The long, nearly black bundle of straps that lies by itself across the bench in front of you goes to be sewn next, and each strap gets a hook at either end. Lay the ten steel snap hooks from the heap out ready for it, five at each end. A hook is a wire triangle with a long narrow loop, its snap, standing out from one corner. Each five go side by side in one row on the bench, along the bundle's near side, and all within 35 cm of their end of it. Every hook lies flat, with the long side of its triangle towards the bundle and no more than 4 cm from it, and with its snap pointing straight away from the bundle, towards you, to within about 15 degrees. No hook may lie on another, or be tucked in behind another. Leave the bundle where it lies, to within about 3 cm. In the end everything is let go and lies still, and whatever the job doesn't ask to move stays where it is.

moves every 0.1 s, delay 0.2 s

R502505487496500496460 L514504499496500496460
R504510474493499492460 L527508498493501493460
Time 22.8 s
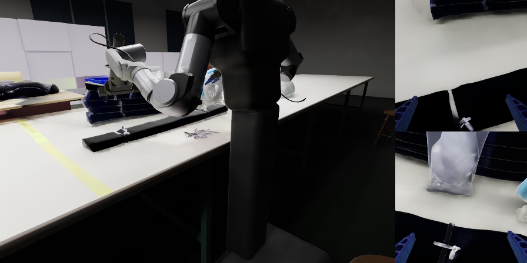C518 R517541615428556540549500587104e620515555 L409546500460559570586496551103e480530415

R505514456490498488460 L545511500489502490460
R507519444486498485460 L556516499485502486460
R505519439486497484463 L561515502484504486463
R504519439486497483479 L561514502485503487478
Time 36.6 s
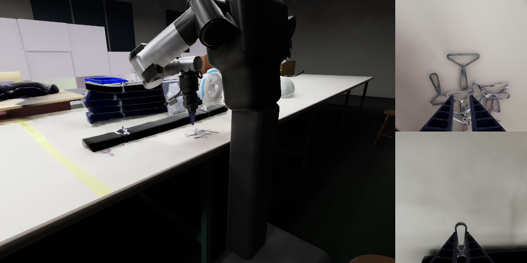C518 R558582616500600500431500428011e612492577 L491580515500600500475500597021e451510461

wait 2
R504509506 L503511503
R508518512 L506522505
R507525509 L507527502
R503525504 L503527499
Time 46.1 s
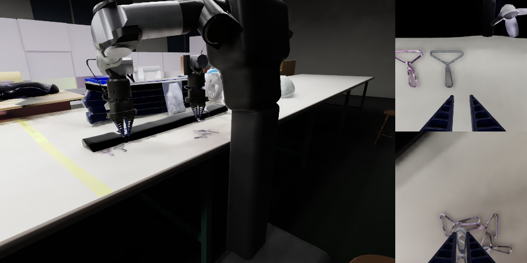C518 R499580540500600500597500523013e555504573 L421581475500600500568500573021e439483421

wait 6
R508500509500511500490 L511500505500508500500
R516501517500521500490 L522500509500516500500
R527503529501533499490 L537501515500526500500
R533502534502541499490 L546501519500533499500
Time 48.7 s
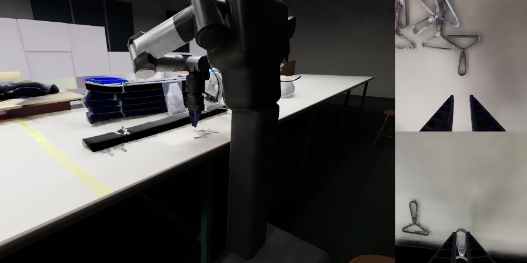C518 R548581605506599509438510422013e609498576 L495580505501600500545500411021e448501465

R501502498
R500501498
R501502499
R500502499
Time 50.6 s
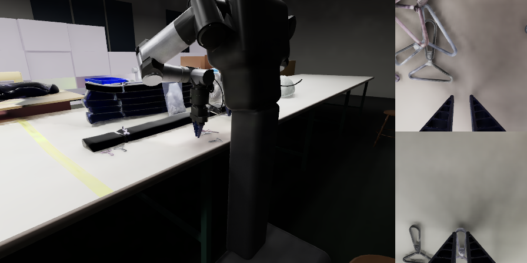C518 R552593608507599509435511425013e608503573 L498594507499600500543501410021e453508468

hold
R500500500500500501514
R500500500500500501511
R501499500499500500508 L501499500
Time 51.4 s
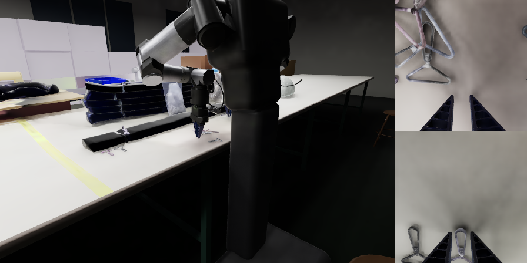C518 R552593608506599508435510425022e609502573 L499594507500600500543500409021e453508468

R497470498495500504500 L497472501
R493472493496500504500 L498474502
R489478489496500503500 L498479502
R492489491497499501500 L498488501
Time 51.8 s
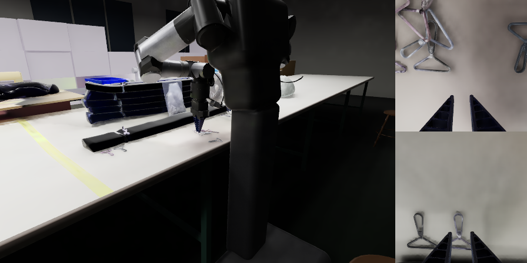C518 R551584607502600503434503425022e610498575 L499586507500600500543500410021e452505469

R496495499 L497495501
L498499500
L498499500
L498499500
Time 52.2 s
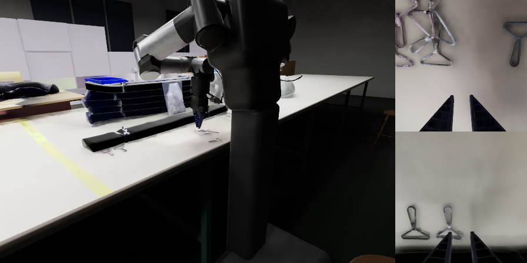C518 R548580604500600500435500424022e611496575 L499582507500600500542500409021e451503469

L498499501
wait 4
L511502491500501497500
L522505481499501494500
L535509471499502491500
L541512467499502490500
L532519473499501492500
L520524484499501495500
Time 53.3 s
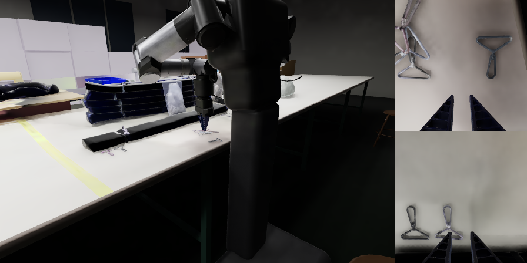C518 R548580604500600500435500424022e610496575 L508584499508600500542496409021e451507466

L509521492
L505515496
L503510499
L503506499
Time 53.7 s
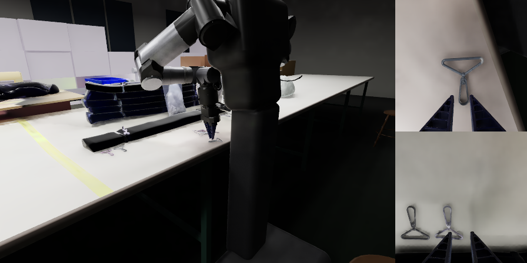C518 R548580604500600500435500424022e610496575 L514592494514599499540493409021e453512462

L503503499
L503501499
L503501500
L503501500
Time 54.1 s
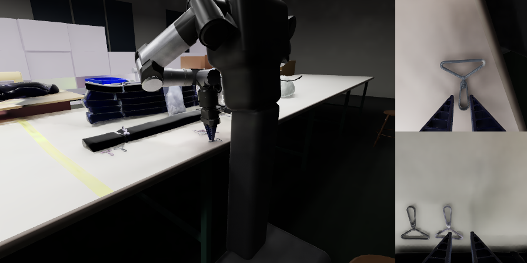C518 R548580604500600500435500424022e610496575 L514594493514599499541493409021e454513461

L503501500
hold
hold
hold
L500500500501500500479
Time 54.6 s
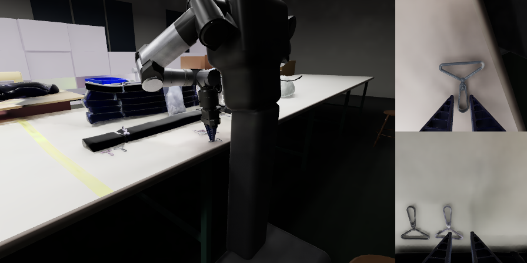C518 R548580604500600500435500424022e610496576 L515594493514599499540493409021e454513461

L500500500501500500479
L500500498500500500490
L499500499500500500491
L499494499500500500491
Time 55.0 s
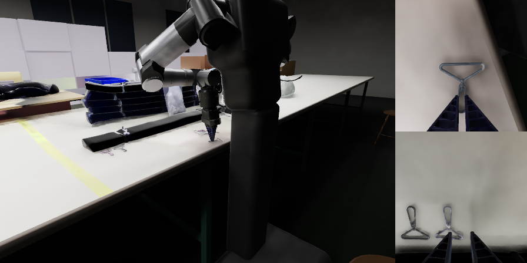C518 R548580604500600500435500424022e610496576 L515594494514599499540494409009e454513461

L500488500
L498475502
L495466502
L489469503
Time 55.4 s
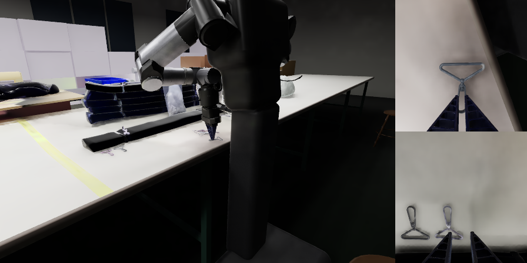C518 R548580604500600500435500424022e610496576 L515591492515599498540492409009e453512461

L484475503
L488486502
L496495503
hold
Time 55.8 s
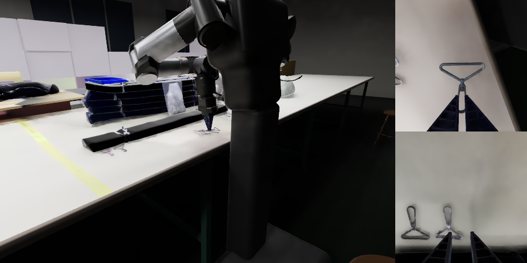C518 R548580604500600500435500424022e610496576 L511580492515599499540493409009e449506461

L499499501
L499499501
L499499501
L499499502
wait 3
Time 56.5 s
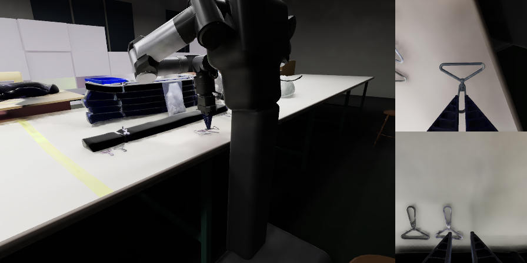C518 R548580604500600500435500424022e611496576 L511579493515599499540493409009e448505461

hold
R498500492500489500500 L492500498499494501491
R495500484500478500500 L485501496498488501491
R491501473500466501500 L475501493497480501491
R489501467500456501500 L470501493497476502491
R489501463500453500500 L467501493498475502491
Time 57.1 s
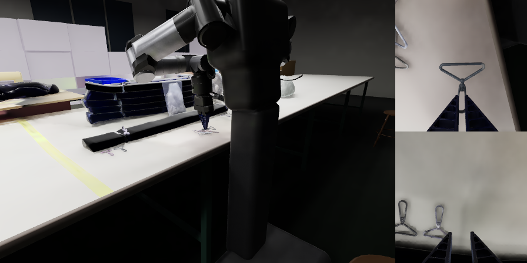C518 R547580600500600500454500411022e611496576 L506579492513599499551493414009e446504457

R488500464500454500500 L467501493498474501491
R487500464500454500500 L467501493498474501491
R487500465500454500500e488510501 L466501494498474502491
R486501463500453500500e486512500 L465502494498474502491
